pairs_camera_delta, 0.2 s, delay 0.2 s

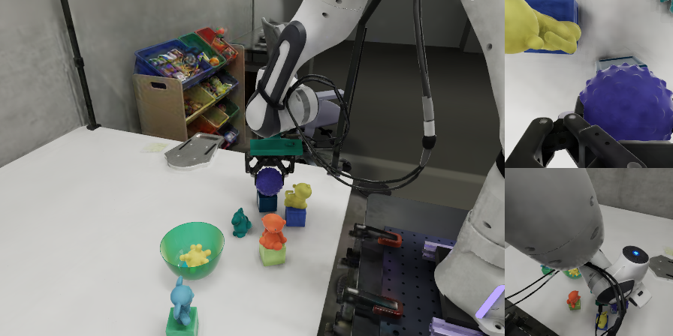R 50 44 1021, 0 86 52, -100 0 0, 75. Camera 657, 0 -85 -52

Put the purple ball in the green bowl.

position x=-14 y=-20 z=-34 rotation rx=-0.1 ry=-2.5 rz=-1.6 grip=-40
